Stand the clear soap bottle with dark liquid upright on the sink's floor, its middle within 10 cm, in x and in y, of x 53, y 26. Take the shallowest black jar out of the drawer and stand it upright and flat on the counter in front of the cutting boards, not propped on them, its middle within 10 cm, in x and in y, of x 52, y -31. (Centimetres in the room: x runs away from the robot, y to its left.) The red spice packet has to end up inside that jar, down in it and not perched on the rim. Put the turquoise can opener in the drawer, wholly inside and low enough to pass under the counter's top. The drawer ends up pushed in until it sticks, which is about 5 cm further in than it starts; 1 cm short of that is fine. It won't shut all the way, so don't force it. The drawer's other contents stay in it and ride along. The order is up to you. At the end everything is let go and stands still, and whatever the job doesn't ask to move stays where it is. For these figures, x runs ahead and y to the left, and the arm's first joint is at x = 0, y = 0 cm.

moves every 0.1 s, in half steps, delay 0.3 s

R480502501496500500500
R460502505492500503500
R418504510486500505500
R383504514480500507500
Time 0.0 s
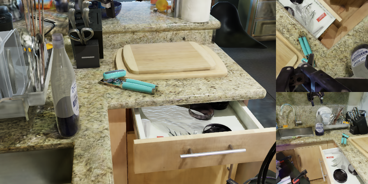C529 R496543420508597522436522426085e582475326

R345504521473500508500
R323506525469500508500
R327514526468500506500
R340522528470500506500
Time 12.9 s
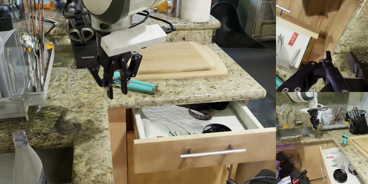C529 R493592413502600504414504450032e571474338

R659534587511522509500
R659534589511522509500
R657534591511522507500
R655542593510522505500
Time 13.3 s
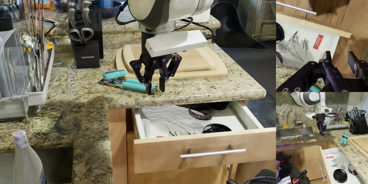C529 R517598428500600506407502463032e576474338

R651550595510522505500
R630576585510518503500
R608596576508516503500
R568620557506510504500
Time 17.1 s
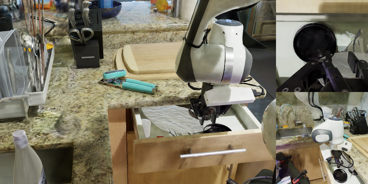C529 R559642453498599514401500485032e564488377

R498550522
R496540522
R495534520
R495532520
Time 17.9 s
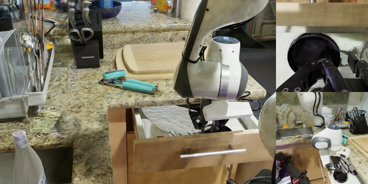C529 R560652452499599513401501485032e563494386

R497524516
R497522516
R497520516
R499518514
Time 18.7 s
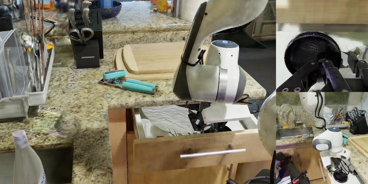C529 R559655454498599514401500485032e563496389

R500512498
R500506498498500500468
R500502498498500500468
R500502496498500500471
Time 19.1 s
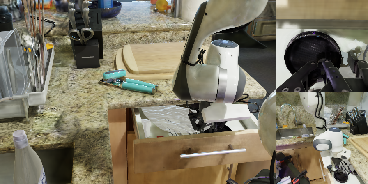C529 R559655454498599514401500485032e563497389

R495504492496498500480
R497504490496500500489
R499504490496500500494
R499504490496500500494
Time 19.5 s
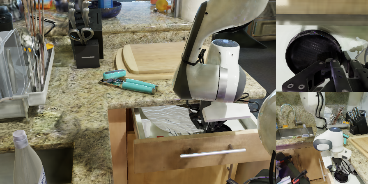C529 R560655455498599515401500485009e564497389

R499504490496500500494
R499504490
R499504490
R499504490
R499504490
R499484490
R499462490
R497434490
R495406492
R486374495
R477352490
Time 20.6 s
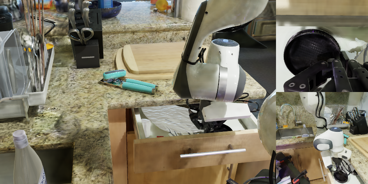C529 R560654455498599513401500485007e563496388

R469336482502504500494
R464328475502508502494
R458324475502512502494
R456326479504514504494
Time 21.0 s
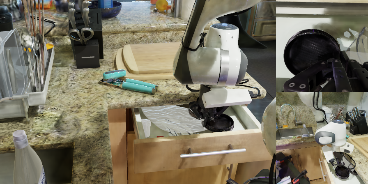C529 R558642456499599512401501484007e563489379

R449358514504516502494
R441390550504518502494
R438436591502518500494
R439472623502516498494
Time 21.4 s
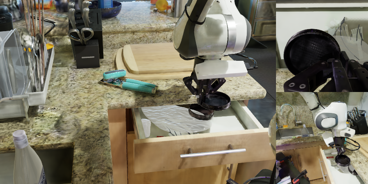C529 R552621456499599512401500488006e566480364

R436496641502516498494
R433512649500518498494
R437528633500516498494
R444538616500514498494
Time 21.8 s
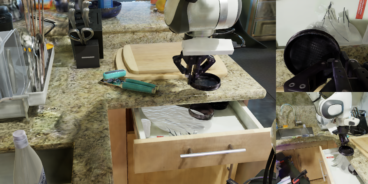C529 R543609466498599514400499494006e566480362

R462546579500510498494
R476548550500508498494
R488538529502506500494
R493526521502506502494
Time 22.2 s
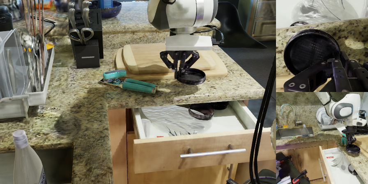C529 R535614483499599513400500499006e557488375

R493510521504506502494
R494502523506506502494
R494496523508504503494
R493498521508504503494
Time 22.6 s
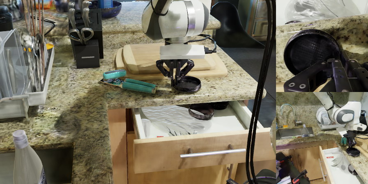C529 R533623485501599510400501500006e553493381

R495502518508504503494
R495506516506504502494
R495506514506504502494
R495506514506504502494
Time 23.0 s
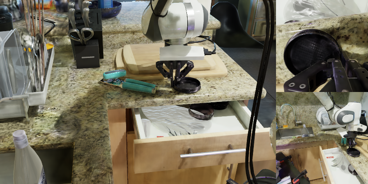C529 R533624486501599511400501501006e553494382

R495506514506504502494
R495506514506504502494
R495504514506504502522
R495500514506504502522
R495502514506504502521
R499500514506504502512
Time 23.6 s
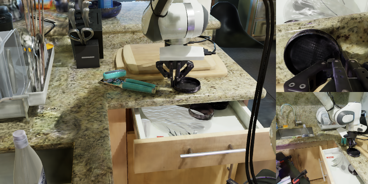C529 R533624486501599511400501501007e553494382

R501500514506504502500
R501500514506504502500
R501500514506504502500
R501500514506504500500
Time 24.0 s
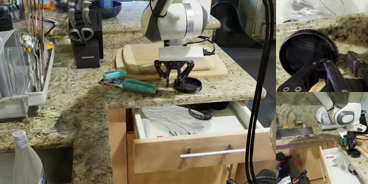C529 R532624486500599511400500501029e552494382

R501500512506504500500
R499500508
R500500504
hold
